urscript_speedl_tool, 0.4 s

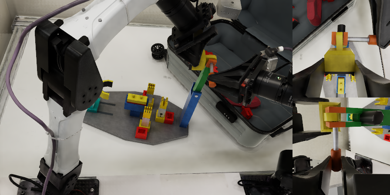R 216 419 427, -73 28 62, 33 94 -3, 15. L 178 405 496, 74 66 -6, -9 1 -100, 46. Camera 710, 10 76 64, 99 -13 0

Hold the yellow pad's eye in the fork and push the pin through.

speedl(in_tool([0.000, 0.000, 0.000, 0.00, 0.00, 0.00]), a=5) # right
rq_move(255) # right
speedl(in_tool([0.001, 0.001, 0.000, 0.00, 0.00, 0.00]), a=5) # left
rq_move(251) # left
